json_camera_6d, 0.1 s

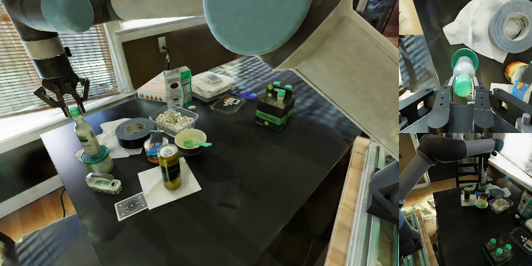R -358 -65 599, 5 80 60, 88 -32 36, 24. Camera 526, -4 -80 -60
{"arm": {"position": [-0.358, -0.065, 0.599], "rotation": [-0.474, -0.511, 0.717, 0.879, -0.317, 0.356], "gripper": 0.024}}

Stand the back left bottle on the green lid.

{"arm": {"position": [-0.357, -0.061, 0.604], "rotation": [-0.474, -0.511, 0.717, 0.879, -0.318, 0.355], "gripper": 0.000}}
